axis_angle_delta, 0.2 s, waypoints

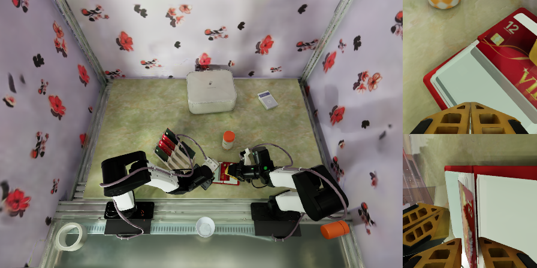R 163 -115 30, 16 81 -56, -8 -55 -83, 12. L 171 -36 23, 54 -51 -67, -70 -71 -2, 0. Camera -182 1 977, 50 1 -87, 1 -100 0

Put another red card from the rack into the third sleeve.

right position: -0.3 -0.6 -0.4; rotation: -0.80 0.22 0.55 3.7; gripper: 1.8
left position: -0.4 0.6 -0.8; rotation: 0.86 0.45 -0.24 2.3
